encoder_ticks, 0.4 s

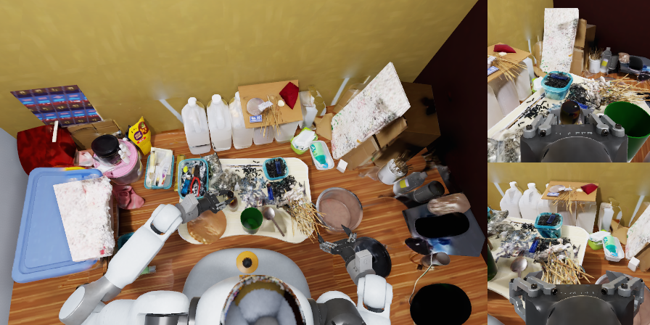R joints -120 75 70 137 18 -32 -36, 299 -321 459, 78 22 -59, 27 -96 1, 102. L joints 62 -35 -6 -118 -38 28 25, 436 64 460, 46 -74 -50, -85 -53 0, 34. Camera 46 39 1593, 43 -2 -90, 0 -100 2
683,2905,2848,3603,2258,1682,1634,102,2750,1646,1983,709,1615,2367,2332,34

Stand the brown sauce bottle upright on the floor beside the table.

683,2905,2848,3603,2258,1682,1634,102,2720,1678,1966,668,1552,2414,2315,0
